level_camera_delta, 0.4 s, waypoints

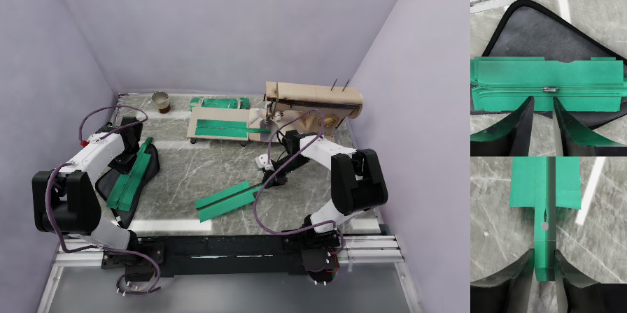R 129 789 351, -74 62 -27, -33 1 94, 24. L -399 754 389, -63 77 7, 18 6 98, 24. Camera 861, 2 86 51, 100 -2 0

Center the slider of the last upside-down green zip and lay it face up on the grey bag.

R501498502500500499476
